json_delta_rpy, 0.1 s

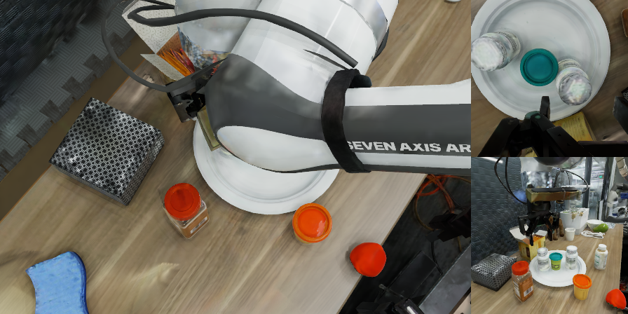R 567 167 119, 0 0 -100, 34 94 0, 65. Camera 361 354 736, 23 -23 -95, -69 -72 0

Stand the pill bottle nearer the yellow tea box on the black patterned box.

{"arm": {"position": {"x": -0.7, "y": 0.0, "z": -5.9}, "grip": 0.79}}
